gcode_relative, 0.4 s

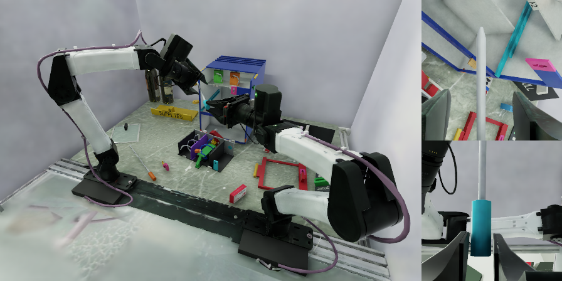R 163 -40 303, 47 88 -2, -2 -1 -100, 15. L 323 69 294, 86 -9 -51, 37 -58 73, 46. Camera -447 -266 627, 77 29 -58, 35 -94 0

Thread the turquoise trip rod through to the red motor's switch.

T1 G91 G1 X0.0 Y0.0 Z0.0 A0.0 B0.0 C0.0 S0.0
T2 G91 G1 X-0.4 Y-0.6 Z-0.7 A-0.4 B-0.1 C-0.6 S45.7
